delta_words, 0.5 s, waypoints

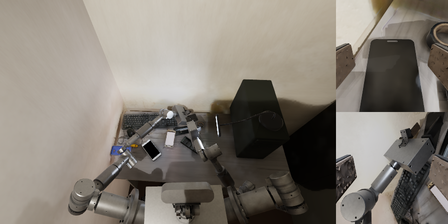R 108 1001 547, -15 45 88, 23 88 -41, 77. L 151 1197 719, 74 62 25, 32 0 -95, 78. Camera 1230, -2 84 54, 100 3 0

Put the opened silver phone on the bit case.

R right 0 open 1 L right 1 up 29 tipleft 1 open 1
